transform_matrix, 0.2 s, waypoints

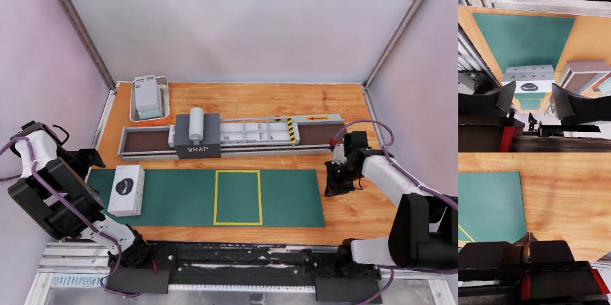R 222 -281 39, 18 16 -97, 3 -99 -16, 3. L 213 469 110, 5 -1 -100, 100 7 5, 85. Camera -111 20 855, 50 4 -86, 5 -100 -2
right matrix: 0.983 0.030 0.180 0.222 0.000 -0.987 0.162 -0.281 0.182 -0.160 -0.970 0.039; gripper: 0.003
left matrix: -0.067 0.997 0.047 0.213 0.998 0.067 -0.005 0.469 -0.008 0.046 -0.999 0.110; gripper: 0.085

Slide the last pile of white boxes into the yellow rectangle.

right matrix: 0.983 0.030 0.180 0.223 0.000 -0.987 0.162 -0.280 0.183 -0.160 -0.970 0.039
left matrix: -0.078 0.997 -0.008 0.200 0.994 0.077 -0.077 0.454 -0.076 -0.014 -0.997 0.102; gripper: 0.086
